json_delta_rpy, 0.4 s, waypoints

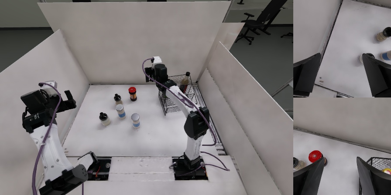R 523 -71 320, 92 29 -25, 30 -95 -2, 70. L 258 426 338, 86 24 -46, 27 -96 0, 92. Camera -126 -36 850, 63 0 -77, -1 -100 -1

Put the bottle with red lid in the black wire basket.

{"right": {"position": {"x": 3.9, "y": 109.9, "z": -78.1}, "rotation": {"roll": -4.6, "pitch": 10.9, "yaw": 0.6}, "grip": 1.00}, "left": {"position": {"x": 0.2, "y": -0.3, "z": -0.2}, "rotation": {"roll": 0.0, "pitch": 0.0, "yaw": -0.1}}}
